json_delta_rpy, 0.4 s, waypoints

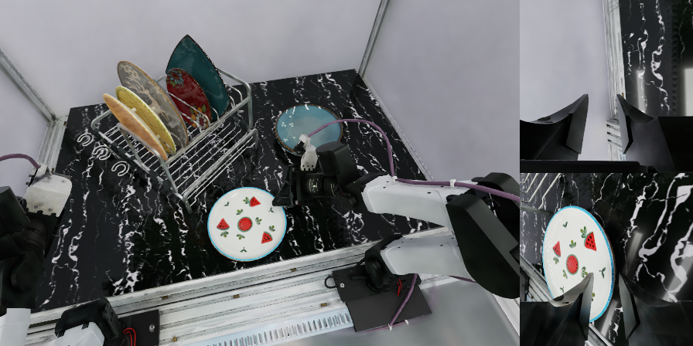R 231 -126 57, 49 64 -59, 27 -76 -60, 29. L 186 412 200, 72 43 -54, -7 -74 -67, 36. Camera -120 2 716, 56 -11 -82, -20 -98 0

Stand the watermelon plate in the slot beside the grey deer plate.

{"right": {"position": {"x": -0.9, "y": 0.6, "z": -2.5}, "rotation": {"roll": 0.0, "pitch": 0.2, "yaw": -0.3}, "grip": 0.27}, "left": {"position": {"x": 0.1, "y": -0.2, "z": 0.0}, "rotation": {"roll": -0.1, "pitch": 0.0, "yaw": -0.1}}}
